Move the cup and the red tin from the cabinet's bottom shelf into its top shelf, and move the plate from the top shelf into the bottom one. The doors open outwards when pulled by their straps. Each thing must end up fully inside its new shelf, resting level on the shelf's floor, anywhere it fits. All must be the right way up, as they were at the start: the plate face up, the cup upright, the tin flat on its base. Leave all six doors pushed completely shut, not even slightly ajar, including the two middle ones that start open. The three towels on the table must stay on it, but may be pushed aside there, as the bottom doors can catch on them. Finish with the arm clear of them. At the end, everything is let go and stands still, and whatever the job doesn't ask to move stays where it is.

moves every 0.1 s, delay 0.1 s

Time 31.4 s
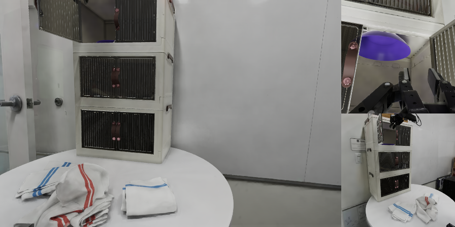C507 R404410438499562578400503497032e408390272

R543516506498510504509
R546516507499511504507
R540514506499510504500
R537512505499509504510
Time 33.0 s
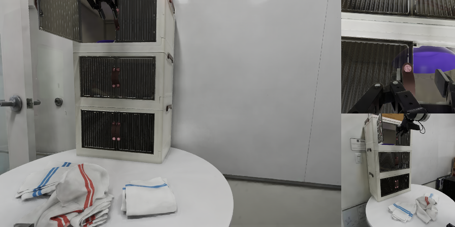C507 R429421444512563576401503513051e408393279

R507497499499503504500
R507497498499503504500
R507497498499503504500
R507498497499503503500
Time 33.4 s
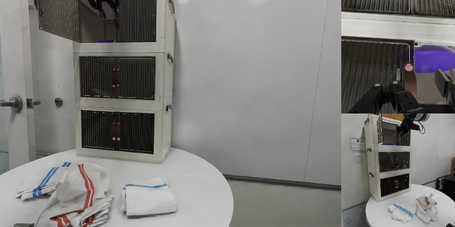C507 R430420444512563577401502514051e408393279

R504500497499502502500
R501501498
R499501498
hold
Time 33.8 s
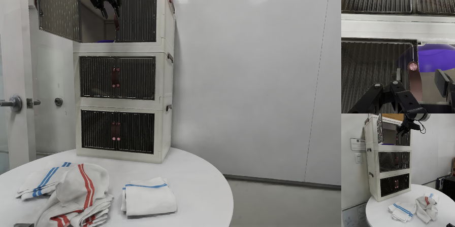C507 R431420444512564576401500516051e409393279

hold
hold
R501500514
R504499529
R504500530
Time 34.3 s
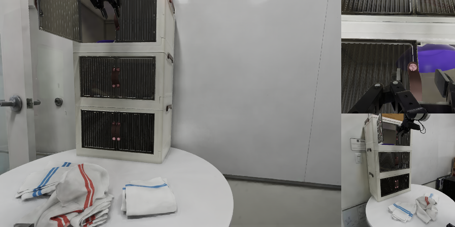C507 R431420445511564576401499516051e408393281

R506501531
R505501527
R504500519
R503498513
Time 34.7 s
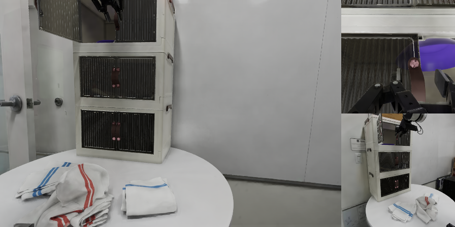C507 R432421452512564576401499517051e407396287

R502498508500498498460
R502497505500498499460
R501498503500498499460
R501498503500498498463
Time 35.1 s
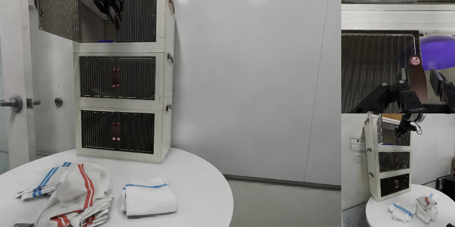C507 R432420453512564576401499517027e407397289

R501499502500498498474
R500499503500499499479
R500500494501496499480
R499500485501494499480
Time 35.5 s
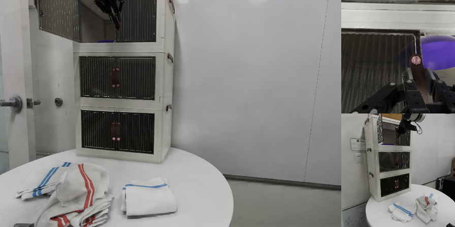C507 R432420453511565575401500515021e407397289

R500500473501491500490
R500500461501488500490
R502501453501487500490
R504501450501488500490
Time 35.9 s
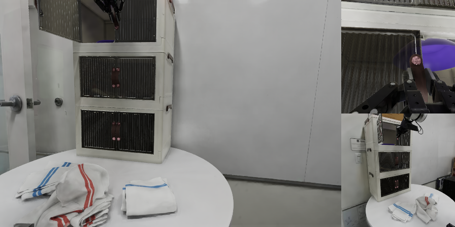C507 R432420449504565576400500505021e409395285

R506501452501490500490
R506500462501494500490
R507500466501495500490
R507500470501496500490
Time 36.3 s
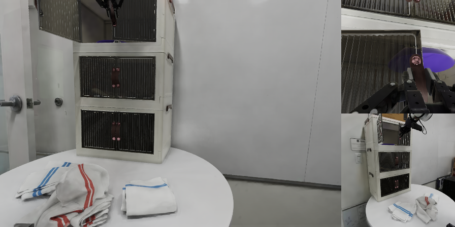C507 R433420441497565576400500496021e410392278

R508500472501496500490
R508500474500497500490
R508500475500497500490
R508500476
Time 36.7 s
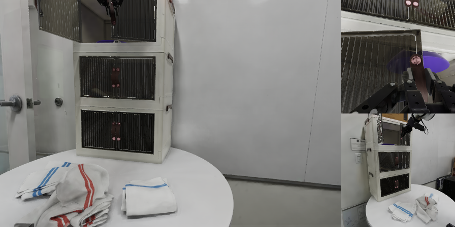C507 R434420437494564576400500491021e411391274

R508500476500498501490
R508500477501498501490
R507500480
R507500482
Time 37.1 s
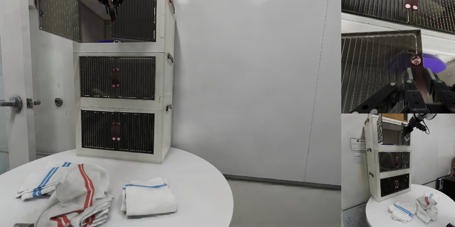C507 R434420434491564576401500488021e412391272

R506500485
R505500486
R505500487
R505500487
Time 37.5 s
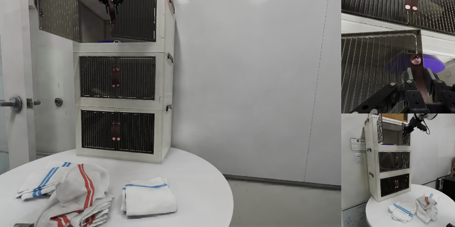C507 R435420434491564576401500488021e412390271

R505500488
R504500491
R502500495
hold
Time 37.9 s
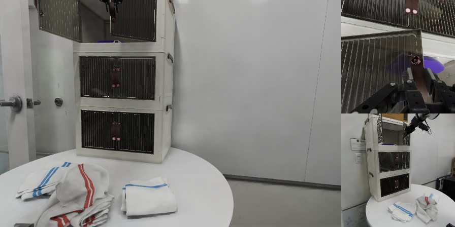C507 R436420430490564576401500488021e412390268

R500500502
R499500504
R499500504
R499500504
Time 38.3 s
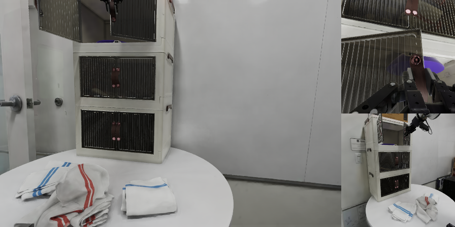C507 R436420430491564576401500488021e413390267

R499500504
R499500503
R499500503
R499500503
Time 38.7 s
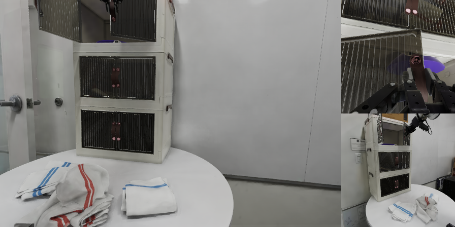C507 R436420430491563577401500489021e412390267

R500500502
hold
hold
R500500502499500499520
R500500502499500499520
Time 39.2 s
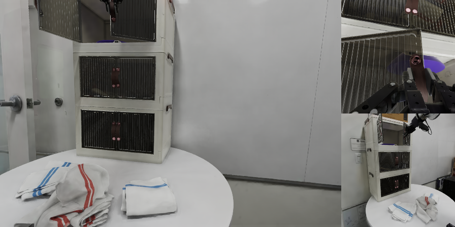C507 R436420430491563577401499489021e412390268

R501492489499501499520
R501485475499502499511
R494470473500509500500
R485456473502515500500
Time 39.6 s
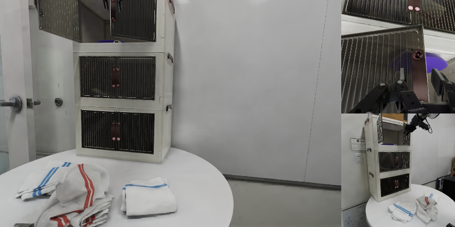C507 R437416429496563578400501494041e412389266

R471450484502516501486
R462449496502514501486
R461452511502512500476
R465456521500512500486
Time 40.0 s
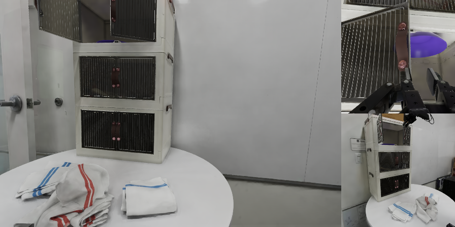C507 R426398427507559580400499510027e411389263

R483474533499509499480
R500491544498506499490
R511504543497503499493
R518510546497502498494
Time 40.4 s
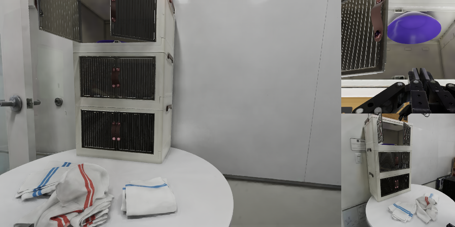C507 R422391436513558580401499517006e409391271

R517510547497500499494
R512507540498499500495
R507504528498498500500
R503502515498497499500
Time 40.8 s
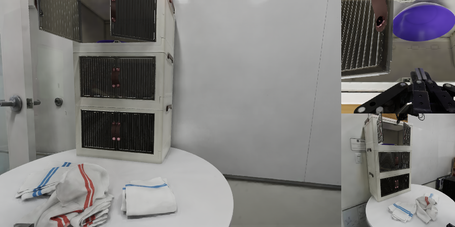C507 R426393447516558580402499520000e409394282

R514502503497496499500
R528503494497496499500
R530504491497496499500
R530509486497497499500
